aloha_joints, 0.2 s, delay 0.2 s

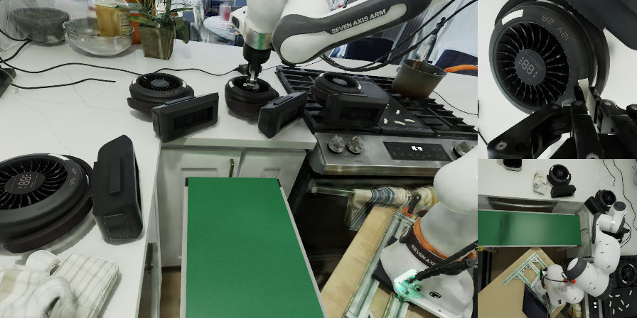R joints -37 4 45 -115 -33 128 -11, 622 10 162, 25 -36 -90, -54 72 -44, 11. Camera 180 637 486, 44 -64 -63, -74 -66 15
[-0.639, 0.072, 0.791, -2.012, -0.578, 2.230, -0.185, 0.12]

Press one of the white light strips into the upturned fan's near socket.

[-0.641, 0.098, 0.779, -2.022, -0.624, 2.260, -0.140, 0.00]
